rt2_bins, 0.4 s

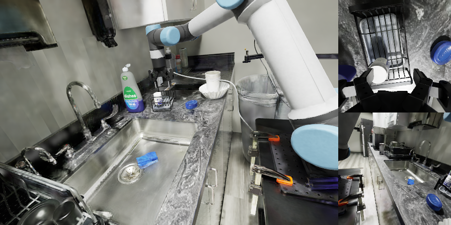R 666 -281 289, 0 0 -100, -100 -1 0, 70. Camera 284 524 574, 37 -81 -46, -93 -35 -15

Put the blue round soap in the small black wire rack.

0 55 122 99 128 128 61 44
